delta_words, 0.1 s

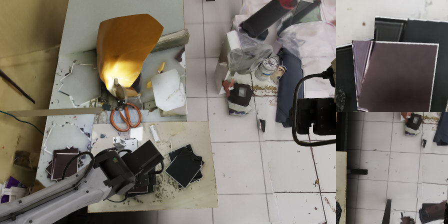R 309 494 211, -5 89 45, 100 2 5, 94. L -105 755 128, -1 98 19, 99 -1 13, 94. Camera 799, 0 92 40, 100 0 0

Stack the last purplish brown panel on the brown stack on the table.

R right 0 L down 15 away 1 tipright 1 open 1
